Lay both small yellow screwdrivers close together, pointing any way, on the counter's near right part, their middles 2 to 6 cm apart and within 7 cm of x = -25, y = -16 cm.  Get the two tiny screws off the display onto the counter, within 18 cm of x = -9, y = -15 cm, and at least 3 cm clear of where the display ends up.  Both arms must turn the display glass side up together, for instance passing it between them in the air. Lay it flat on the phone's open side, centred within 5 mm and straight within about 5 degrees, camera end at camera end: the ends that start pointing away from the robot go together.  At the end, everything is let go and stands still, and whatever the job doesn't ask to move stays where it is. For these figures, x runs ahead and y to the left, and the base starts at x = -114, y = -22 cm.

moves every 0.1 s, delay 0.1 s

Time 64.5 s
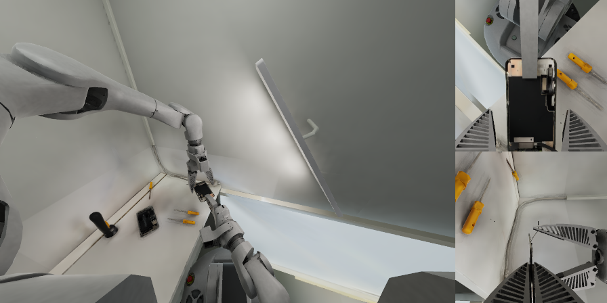C530 R477631357450511586494401509003e556603209 L467631369507599491414501449100e425500315 E500530

R500499500494501511500 L493493500510497484500e450491470
R500499500487502522500 L494489501513497480500
R502500501480504533500 L493493497513497478500
R501500501476505541500 L496495496513497477500
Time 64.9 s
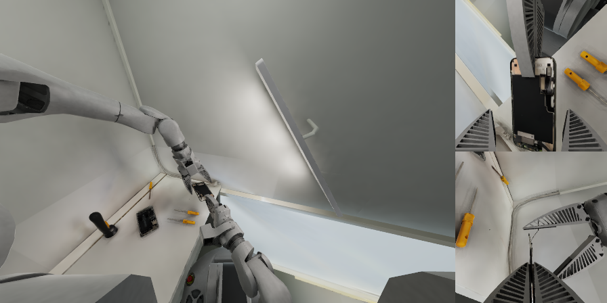C530 R476631357449511585523406526003e553602208 L465629369534594509421533449100e405500302 E500530

R501501500485503524500e490496497 L498497497507498486500e466518472
R501502499485503524500 L497500497506497486500
R501502500489503518500e497499499 L498502498505499491500e482515482
R501503500496501505500e507502501 L497504494501499497500e492507492
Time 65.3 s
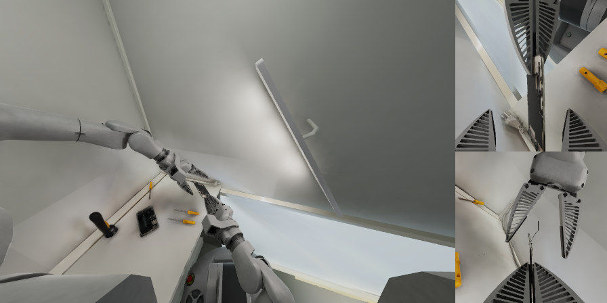C530 R476632356449511585554427542003e549601207 L465628369550584520430552451100e391506291 E500530

R501502500488502518500 L499502496506499491500
R503500502489503518500e499500500 L497502499506499491500e487514485
R502500501497501506500e507503502 L497504495500500496500e495506495
R501501501489502519500 L498503498505500491500
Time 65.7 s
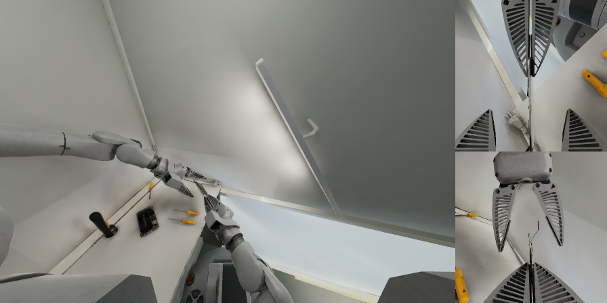C530 R475632355449511585567443548003e549600207 L464629368557578525437562453100e387511286 E500530

R501500502489502518500e498500500 L499504497505499491500e492513489
R501501500497501505500e507503502 L496507494500499497500e496505495
R501502500489503518500 L498502499506499491500
R502501502489502518500e498500500 L499502499506499491500e495511493
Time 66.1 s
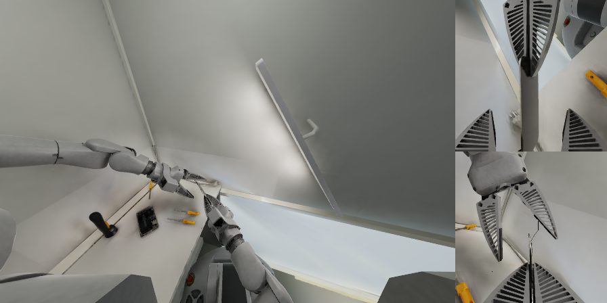C530 R475633355449511585578465552003e550601207 L464629368565569530444571457100e385515283 E500530

R501501501496501506500e508503502 L496508493e498505497
R501501500489502518500 L499502499504500494500
R501500501489502518500e497499500 L499501500504500495500e499507499
R502501501496501506500e506502502 L498507495e500503500
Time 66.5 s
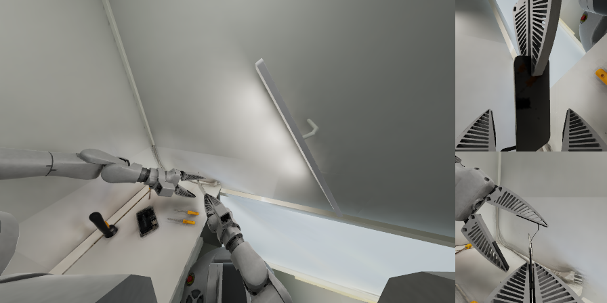C530 R474633355448511585585492553003e550601207 L464629368571561535452579461100e384518282 E500530

R501501500489502518500 L500504497504500494500
R501500501490502518500e497499500 L500502499504500494500e500507502
R501501501496501506500e506502502 L497508495e500503502
R500502500492502513500 L499505496501500498500
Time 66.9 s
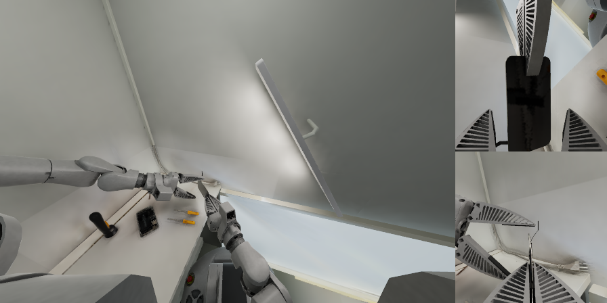C530 R474633355448511585585514550003e549600206 L464630368575555538457583464100e384521282 E500530

R500500501493501512500e501501501 L500502499502500497500e501502503
R501502500490502517500 L498506497502500497500
R501502500492501513500e500500500 L498505498e502502504
R501502500493501509500 L498506498
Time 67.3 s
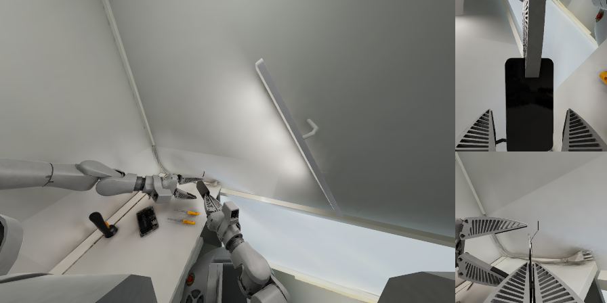C530 R473632354448510585581537545003e549600207 L464630367577550539462586466100e384521283 E500530

R501502500496501505500e505502501 L499502500e501498502
R501501501496501507500
R500500501497500506500
hold
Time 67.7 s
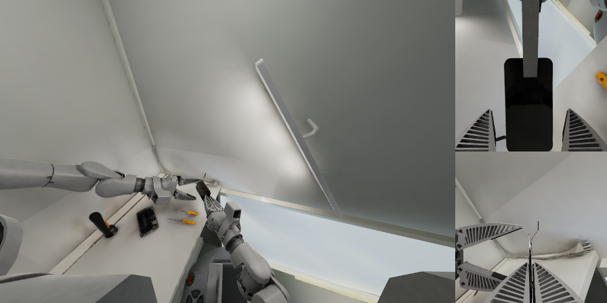C530 R473632354448511585577548541003e549600206 L464630367577550539462586466100e384521284 E500530

hold
hold
hold
hold
hold
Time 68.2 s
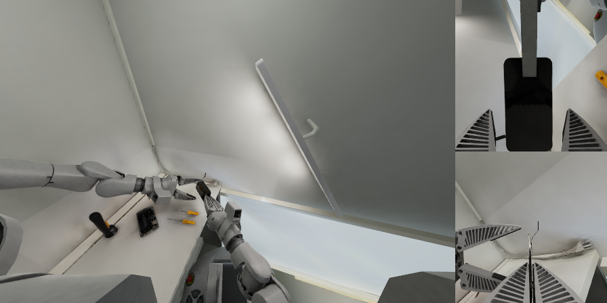C530 R473633354448511585577549541003e549600207 L464630367577550539461586466100e385521284 E500530

hold
L505502501500499500495
L510504503499499499495
L510505503499500499492
L508505503499500500492
L504503502499499500492
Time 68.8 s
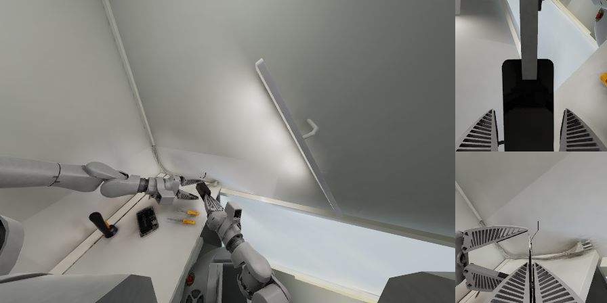C530 R473632354448511585577549541003e549601207 L466632368577550539461586466091e386522286 E500530

L502500501500499499492
L501499501500500499492e502498504
L501500500500500499492e502498504
L501498502500500500492
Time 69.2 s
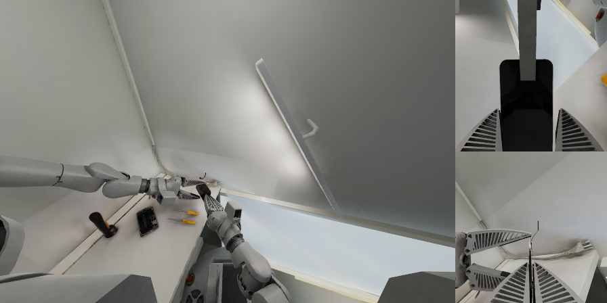C530 R473633354448511585577549541003e549601207 L467633368577550539462586466077e386522288 E500530

L500498502500499500492
L500499501500499500492
L500500500500500499492
L500500500500500499495
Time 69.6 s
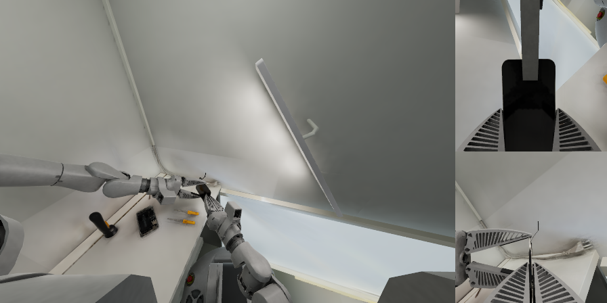C530 R473633354448511585577549541003e549601207 L467632369577550540462586466071e386521288 E500530

L500501500499500500495
L500500500500500500506
hold
hold
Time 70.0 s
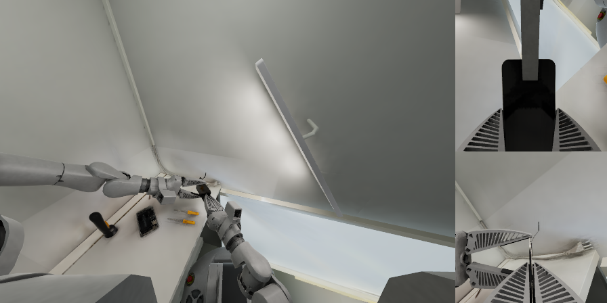C530 R473632354448511585577549541003e549601207 L467632369577550539462586465071e387521288 E500530

hold
hold
R500501499500500500521
R500500499500500500521
R499501499500500499512
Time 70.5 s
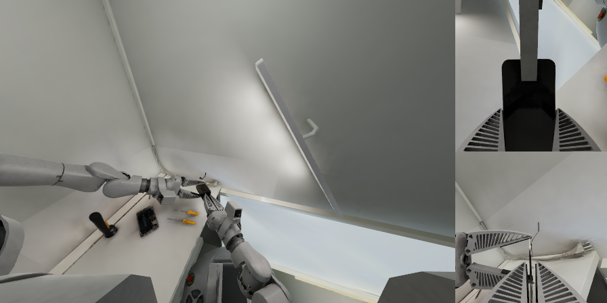C530 R473632355448510585577549541016e549601207 L467632369577550540462586466071e386521288 E500530

hold
hold
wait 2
R509499484500500500507
R518497469500500500507
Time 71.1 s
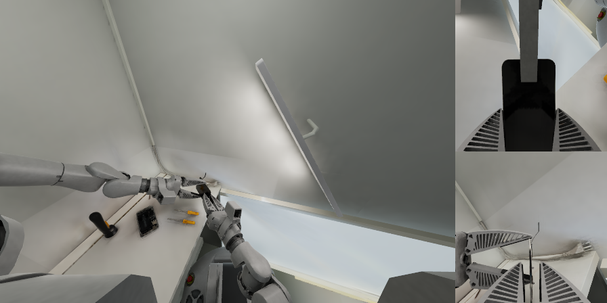C530 R474632353448510585577549541024e550600205 L467632369577550540462586466071e386521288 E500530

R518498470 L492501499497499506500
R514500479 L485502497494499511500
R512499484 L479494500492499515500
R511498484 L475494498490499519500
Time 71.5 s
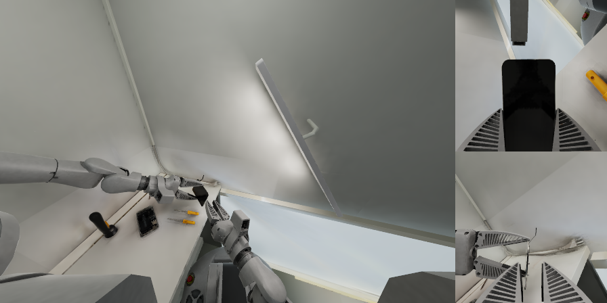C530 R479631343448511585577549541029e555596197 L462635367570562536452578459071e385518285 E500530

R507499490 L474492499490500520500
R504500497 L473493501490499520500
R503499501 L471496499490499521500
R502498501 L470498497489500521500
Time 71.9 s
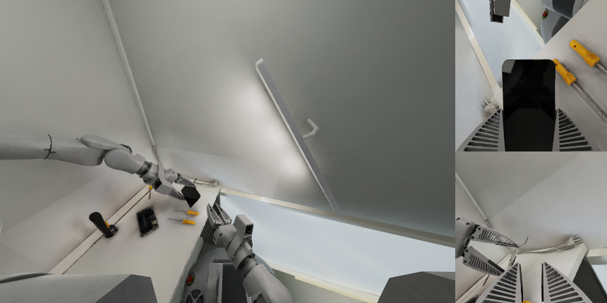C530 R481631340448511585577549541029e557594194 L450635365548584525434553447071e387508284 E500530

R502498501 L461502495489500521500e513487515
R502499501 L452507494490500521500e510495513
L447516486489498518500
L447516488491499515500
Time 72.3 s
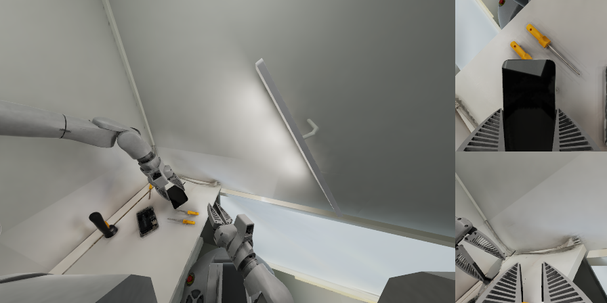C530 R482631340448511585577549541029e557594194 L431637362520597511423523441071e392502289 E500530

L454514490492499512500
L461513489493500511500e503509509
L473509491495500507500e500510505
L480509491496500504500
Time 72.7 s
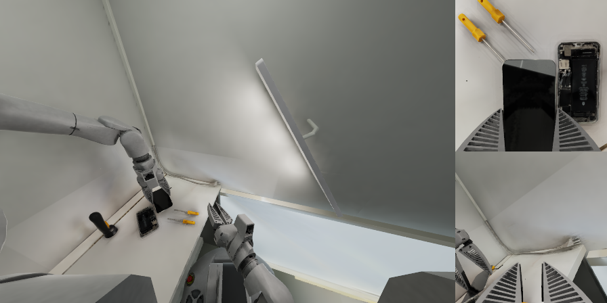C530 R482631340448511585577549541029e557594194 L412642359502600501421502438071e395502294 E500530

L490505495497500503500
L497503496
L501501497
L502501499
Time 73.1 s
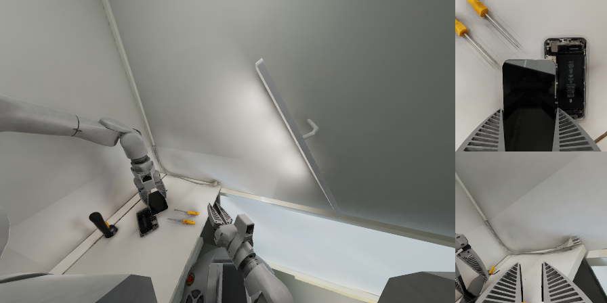C530 R482631340448511585577549541029e557594194 L409643358499600499421499439071e396503295 E500530

L502501499
L502501499
hold
hold
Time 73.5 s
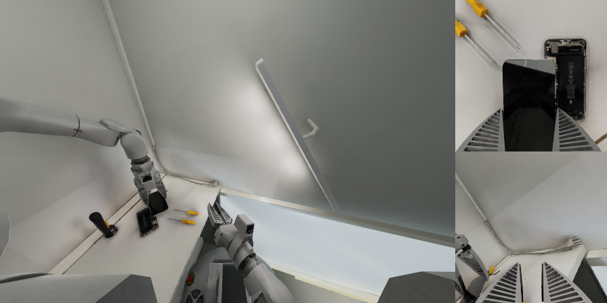C530 R482631340448511585577549541029e557594194 L409643357499600499421499439071e395503295 E500530

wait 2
L496501491
L493502483
L488502474
L486501470e471512460
L488503473e473517460
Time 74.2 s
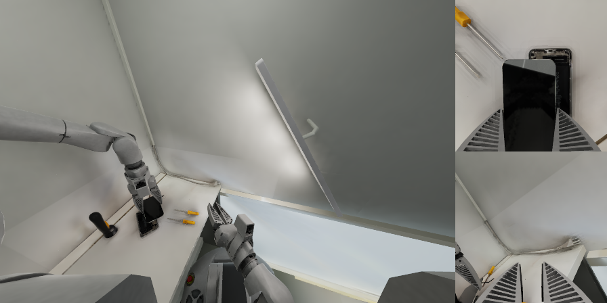C530 R482631340448511585577549541029e557594194 L406644349499600498421497439071e391505289 E500530

L491508474
L496510485
L501509497
L500508500
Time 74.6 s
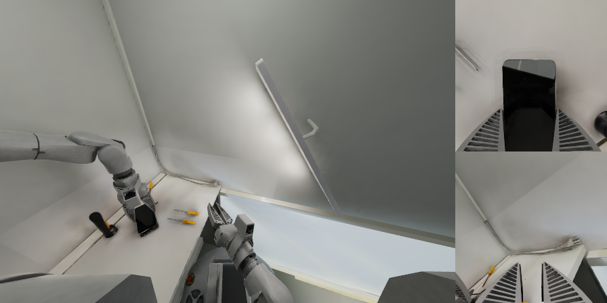C530 R482631340448511585577549541029e557594194 L403647341500600498422499438071e384510278 E500530

L499507500
L498504501
L498502501
hold
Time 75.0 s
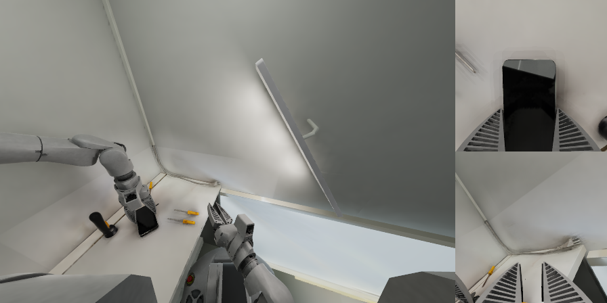C530 R482631340448511585577549541029e557594194 L403650340500600498422499438071e384511279 E500530

hold
hold
hold
hold
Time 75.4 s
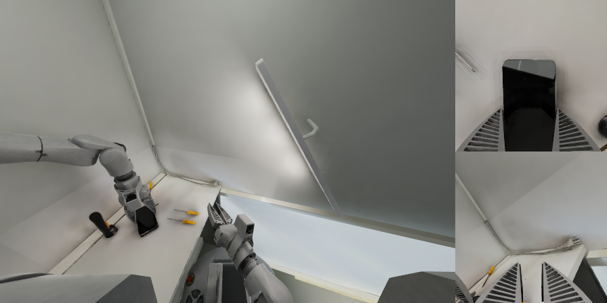C530 R482631340448511585577549541029e557594194 L402650341500600498421499438071e384511279 E500530

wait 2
L500502500501500499500
L500504500
L501505499
L500506498
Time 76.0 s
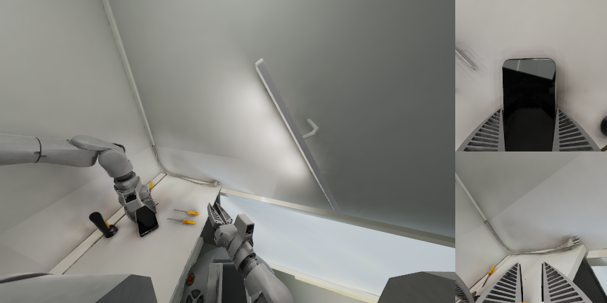C530 R482631340448511585577549541029e557594194 L402651341500600500421500438071e384511279 E500530

L499505498
L499503499
hold
L500502500
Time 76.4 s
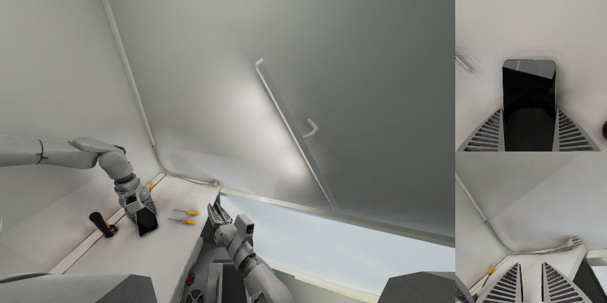C530 R482631340448510585577549541029e557594194 L402652340500600499421500439071e384512280 E500530

hold
L499502501
hold
L500502500
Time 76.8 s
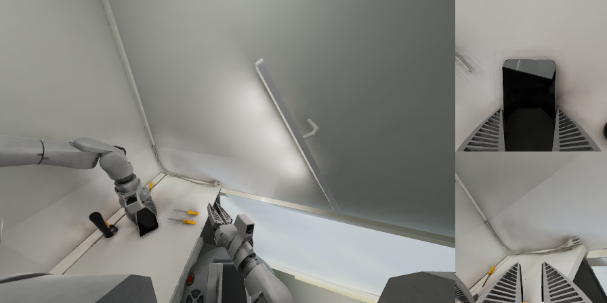C530 R482631340448510585577549541029e557594194 L402653341500600499421500438071e384512280 E500530

hold
L500500500
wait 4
L500499499
L500499499500500500514
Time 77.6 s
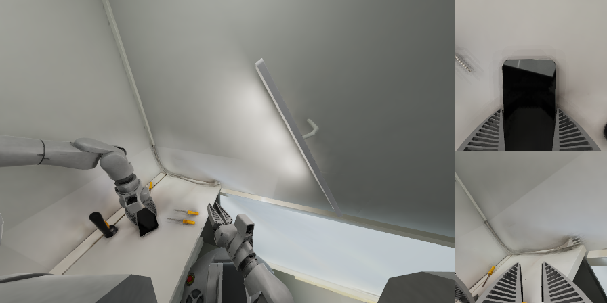C530 R482631340448510585577549541029e557594194 L402653341500600499421500438071e384512280 E500530

L499499500500500500513
L499500500500500500508
hold
hold
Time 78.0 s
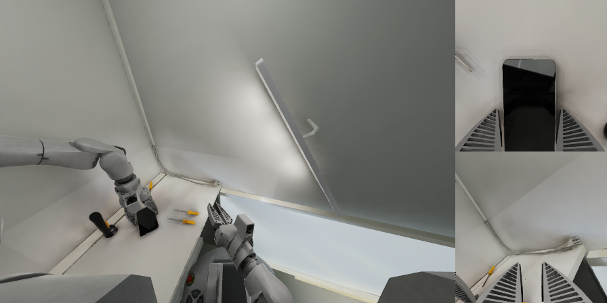C530 R482631340448510585577549541029e557594194 L402653341500600500421500438082e384512279 E500530

hold
L500488500500500500505
L500477500500500500505
L501467505500500499505
L499462509
L498475508
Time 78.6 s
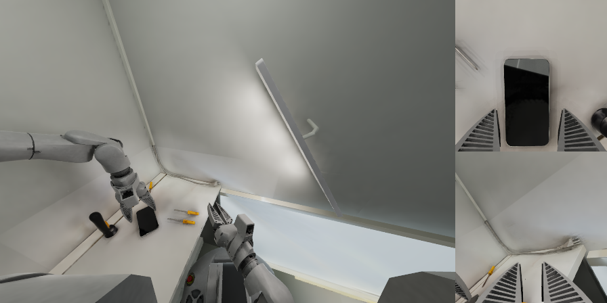C531 R482631340448510585577549541029e557594194 L401644341500600498421499438088e383510276 E500530

L501490505
L502498501
L502499500
L503499500
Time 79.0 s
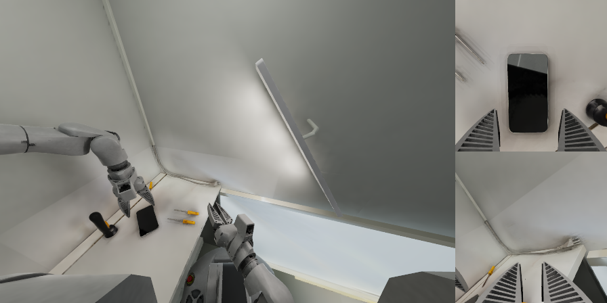C530 R482631340448510585577549541029e557594194 L400639343500600499421499438088e383508275 E500530

L503499500
L502500500
hold
hold
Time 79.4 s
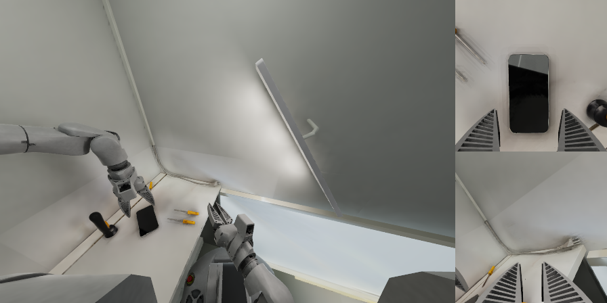C530 R482631340448510585577549541029e557594194 L401639343500600499421500438088e383508275 E500530

hold
hold
hold
hold
